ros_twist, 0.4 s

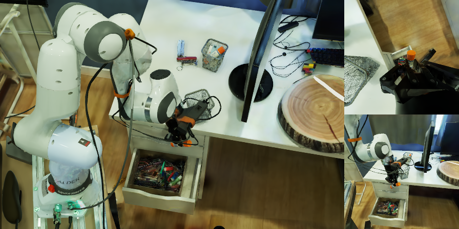R 396 143 61, 18 -22 -96, -72 -69 3, 24. Camera 183 -659 1476, 12 55 -83, 98 -21 0

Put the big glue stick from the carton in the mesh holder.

twist: {linear: {x: 0.118, y: 0.038, z: 0.189}, angular: {x: -0.39, y: -0.32, z: -0.36}}
gripper: {position: 0.000}
